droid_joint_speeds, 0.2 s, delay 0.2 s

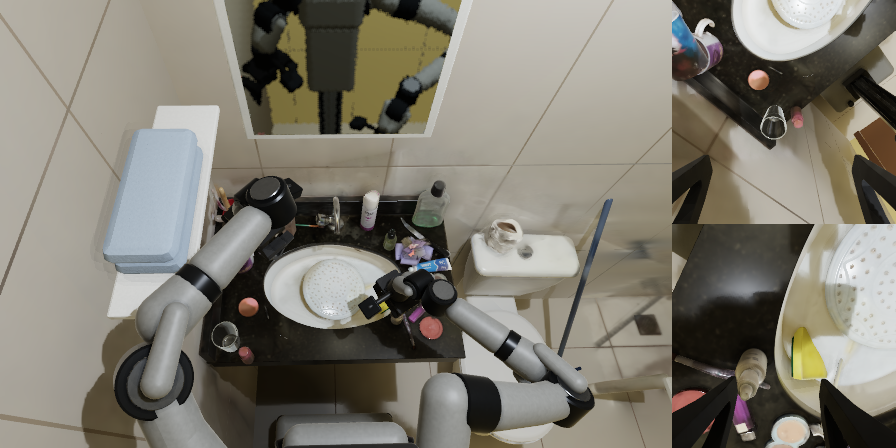R joints -24 67 -35 -138 -23 16 -82, 366 -134 107, -4 17 -98, 85 52 6, 51. L joints -122 36 -88 -82 50 81 -73, 402 155 411, 0 -2 -100, -69 -72 1, 89. Camera -4 27 1196, 49 -3 -87, -3 -100 1

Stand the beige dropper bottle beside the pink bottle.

[-0.35, 0.13, -0.44, 0.09, -0.01, 0.04, 0.16, 0.42, 0.00, 0.00, 0.00, 0.00, 0.00, 0.00, 0.00, 0.01]
